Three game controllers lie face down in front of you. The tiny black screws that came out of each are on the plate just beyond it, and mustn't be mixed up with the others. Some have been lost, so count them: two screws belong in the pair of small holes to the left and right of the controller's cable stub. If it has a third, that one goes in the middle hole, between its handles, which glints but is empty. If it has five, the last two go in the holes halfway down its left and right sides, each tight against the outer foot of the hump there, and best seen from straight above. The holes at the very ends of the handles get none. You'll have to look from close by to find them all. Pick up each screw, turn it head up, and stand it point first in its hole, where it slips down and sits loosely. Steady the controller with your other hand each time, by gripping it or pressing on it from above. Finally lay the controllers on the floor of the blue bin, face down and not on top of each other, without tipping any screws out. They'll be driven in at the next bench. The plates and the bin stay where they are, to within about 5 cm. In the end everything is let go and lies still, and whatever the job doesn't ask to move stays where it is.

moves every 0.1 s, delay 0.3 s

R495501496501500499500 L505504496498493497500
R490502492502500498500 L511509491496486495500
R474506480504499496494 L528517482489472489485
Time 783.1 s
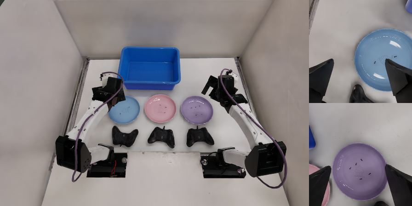C561 R581698379513565575589525462094 L435701373461568562591517538095

R460505470508498494494 L543518476485460485485
R446502464512492493489 L561516479482452482473
R442499464515489492493 L570518478480448480484
R438496466518484494489 L582521486480450474474
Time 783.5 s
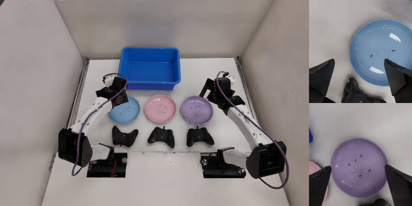C561 R576702375512566574591522465091 L441707370459576551587516546086

R434495467520480496493 L591521495482452468485
R434494462523474498488 L592518500484454465475
R435492458526469499492 L592516504485457463485
R443494450525469500490 L584513507488463465476
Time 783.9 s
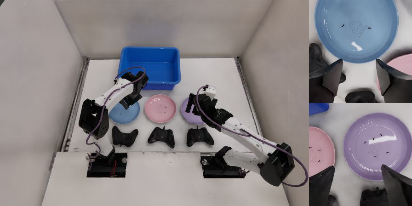C561 R554706361499560580598516489079 L465715369462590520566512574056

R449495445524471502495 L578511511491469467486
R457498441520475503500 L574510521497478472490
R463501439517477503500 L573510530500485475500
R472503451512483503500 L561511530503491482500
